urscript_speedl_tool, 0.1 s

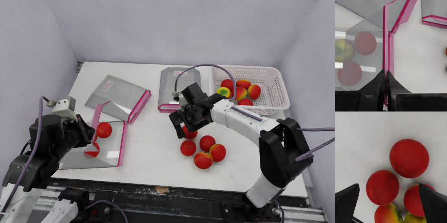R 65 742 420, -31 90 30, 83 11 54, 88. L -277 606 351, 14 50 86, 97 -26 -1, 3. Camera 838, -2 82 57, 100 3 0

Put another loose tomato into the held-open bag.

speedl(in_tool([-0.009, 0.029, 0.001, -0.05, -0.03, 0.07]), a=5) # right
rq_move(8) # right
speedl(in_tool([0.000, 0.000, 0.000, 0.00, 0.00, 0.00]), a=5) # left
rq_move(255) # left
